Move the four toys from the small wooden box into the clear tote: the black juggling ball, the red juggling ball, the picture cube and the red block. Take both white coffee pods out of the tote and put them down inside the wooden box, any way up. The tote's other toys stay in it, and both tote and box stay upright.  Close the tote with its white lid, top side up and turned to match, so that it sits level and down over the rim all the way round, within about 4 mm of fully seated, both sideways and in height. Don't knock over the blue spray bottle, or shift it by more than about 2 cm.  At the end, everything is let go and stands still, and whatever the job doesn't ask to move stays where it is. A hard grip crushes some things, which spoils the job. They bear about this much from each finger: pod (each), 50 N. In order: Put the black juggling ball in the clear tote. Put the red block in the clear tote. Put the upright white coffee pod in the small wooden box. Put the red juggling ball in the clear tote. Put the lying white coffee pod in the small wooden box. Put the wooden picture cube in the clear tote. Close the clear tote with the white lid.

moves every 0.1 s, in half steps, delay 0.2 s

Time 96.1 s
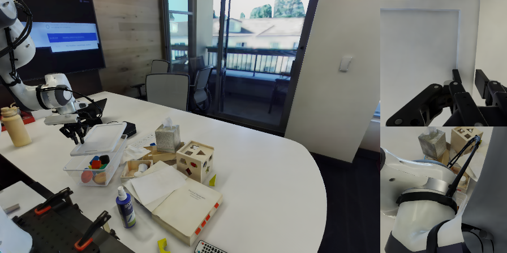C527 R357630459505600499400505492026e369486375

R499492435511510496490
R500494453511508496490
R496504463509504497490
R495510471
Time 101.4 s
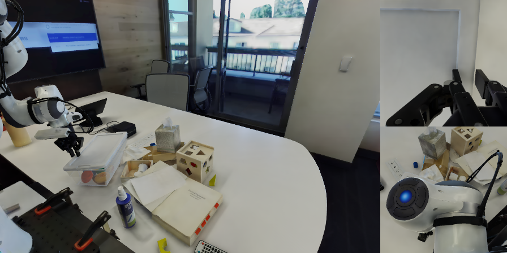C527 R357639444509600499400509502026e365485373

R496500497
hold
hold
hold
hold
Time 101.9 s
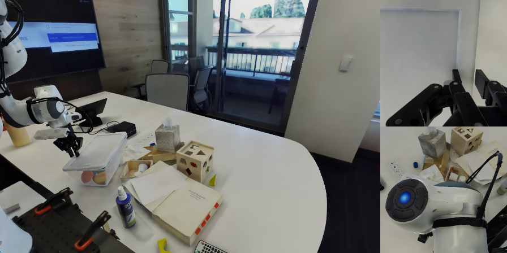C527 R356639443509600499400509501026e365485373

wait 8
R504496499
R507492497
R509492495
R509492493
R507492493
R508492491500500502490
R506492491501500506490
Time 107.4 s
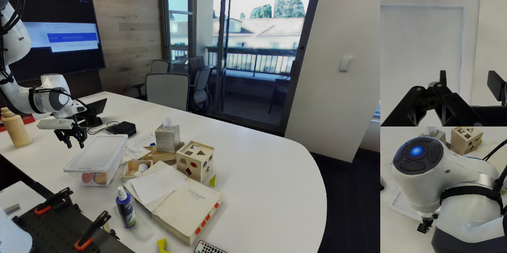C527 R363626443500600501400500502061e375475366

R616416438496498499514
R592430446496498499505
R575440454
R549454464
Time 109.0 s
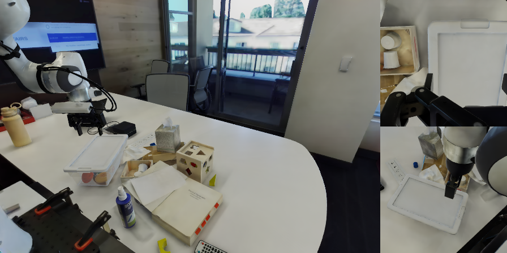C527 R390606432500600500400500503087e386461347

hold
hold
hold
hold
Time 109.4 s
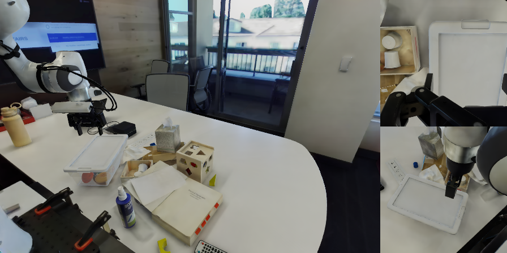C527 R390606432500600499400500502087e386461346

hold
hold
hold
hold
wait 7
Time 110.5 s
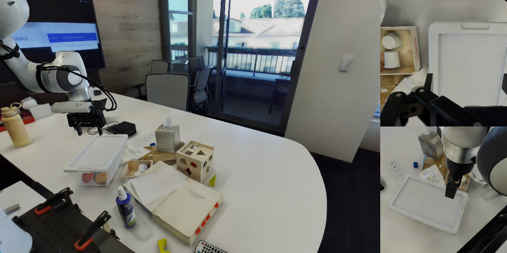C527 R390606432501600499400501502087e386461346

hold
hold
hold
hold
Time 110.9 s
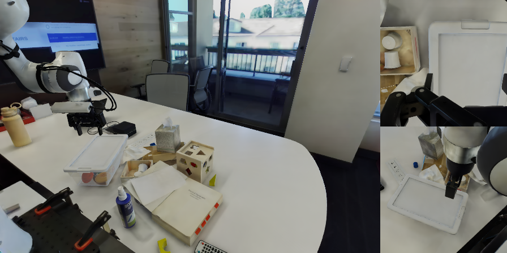C527 R390606432501600499400501502087e386461346

done
